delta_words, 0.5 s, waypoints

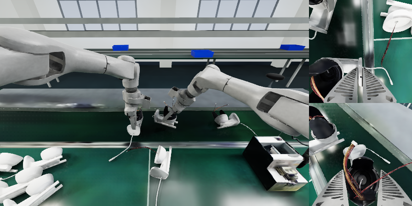R 90 526 647, -40 87 31, 60 -1 80, 99. L -120 516 536, -4 100 -1, -5 -1 -100, 11. Base. Camera 627, 0 55 84, 100 0 0

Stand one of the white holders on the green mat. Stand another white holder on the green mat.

R right 6 up 1 near 14 tipnear 1 ccw 4 tipleft 1 close 23 L near 7 tipaway 0 close 11
